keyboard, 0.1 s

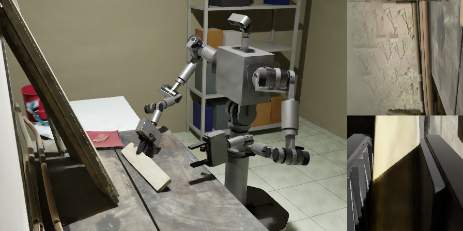R -156 790 1641, -28 49 -82, -54 -79 -29, 18. L 83 715 1450, -87 8 -49, 11 99 -5, 72. Camera 834, 0 34 94, 100 0 0

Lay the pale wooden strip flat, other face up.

R> s1 x18
